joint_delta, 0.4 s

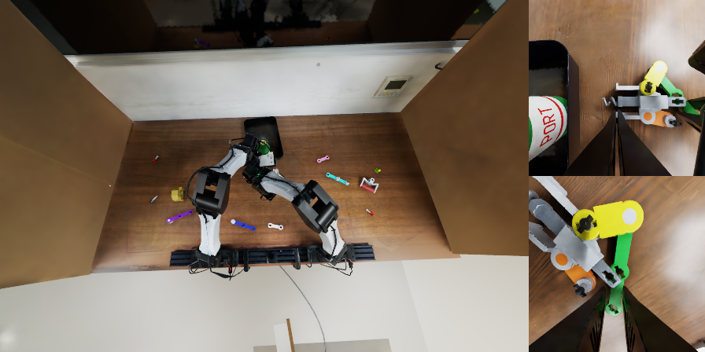R joints 46 122 82 -51 12 90, 297 6 16, 12 -15 -98, -68 -73 3, 21. L joints -20 127 90 -39 29 65, 408 16 39, 2 -52 -85, -100 -4 0, 3. Camera 28 26 910, 37 0 -93, -4 -100 -1

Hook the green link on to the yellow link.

R502494492491510502499 L501499502502487492497
